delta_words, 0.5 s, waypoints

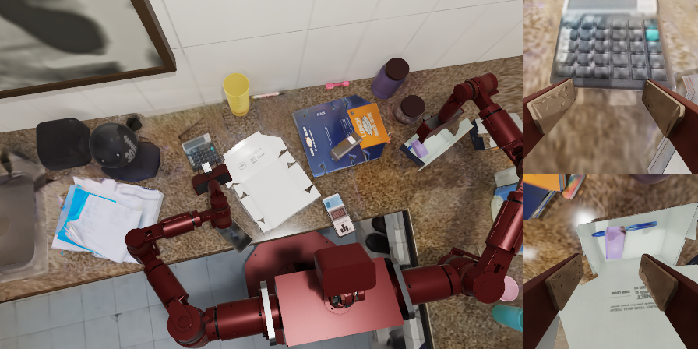R 626 1207 423, 9 99 -14, 86 -1 51, 55. L -219 1327 326, -27 76 59, 91 -1 41, 67. Camera 1345, 0 98 22, 100 0 0

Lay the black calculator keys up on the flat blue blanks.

R right 3 down 4 near 1 tipaway 0 close 1 L away 2 tipaway 0 close 1
